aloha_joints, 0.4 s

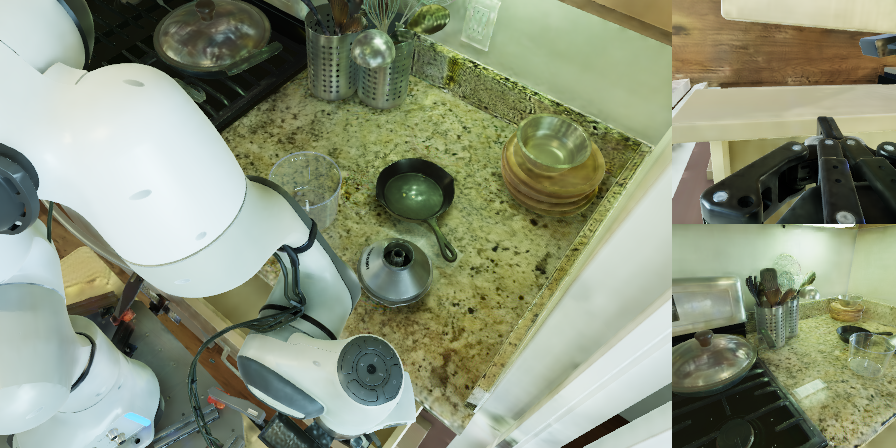R joints -25 8 -28 -158 19 156 -73, 198 -281 8, -4 16 -99, -4 99 16, 0. Camera 60 -422 852, 42 38 -83, 67 -74 0
[-0.431, 0.143, -0.491, -2.758, 0.329, 2.721, -1.279, 0.00]

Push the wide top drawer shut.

[-0.687, 0.356, -0.328, -2.675, 0.803, 2.721, -1.821, 0.00]
